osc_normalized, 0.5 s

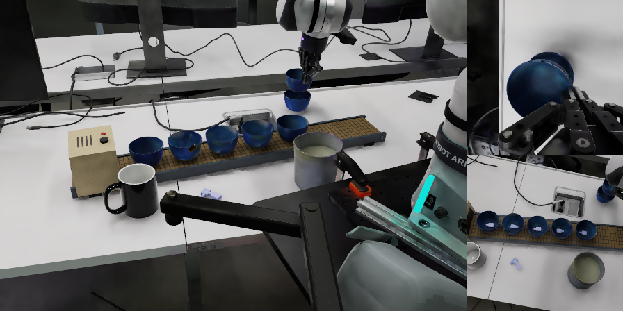R 732 -142 121, 22 -1 -98, -97 6 -22, 4. Camera -384 528 667, 79 -30 -54, -36 -93 0

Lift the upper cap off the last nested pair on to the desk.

[-0.394, -0.013, 0.075, 0.000, 0.006, -0.003, 1.00]
